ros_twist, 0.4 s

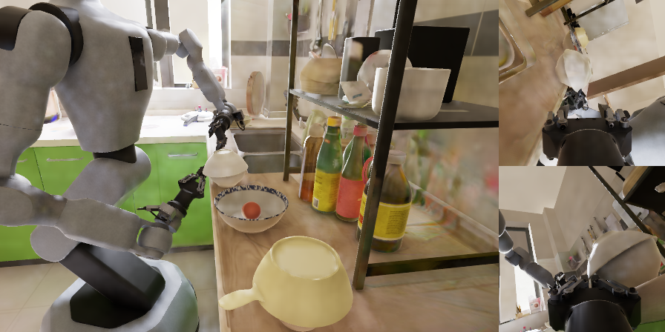R 269 91 54, 31 78 54, 93 -14 -34, 5. L 243 231 87, 9 -98 -20, -32 -22 92, 59. Camera 573 -773 392, -18 92 -35, 98 19 1

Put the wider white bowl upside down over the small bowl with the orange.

right_twist: {linear: {x: 0.007, y: -0.002, z: -0.008}, angular: {x: 0.00, y: 0.00, z: 0.00}}
right_gripper: {position: 0.000}
left_twist: {linear: {x: 0.000, y: 0.000, z: 0.000}, angular: {x: 0.00, y: 0.00, z: 0.00}}
left_gripper: {position: 0.060}
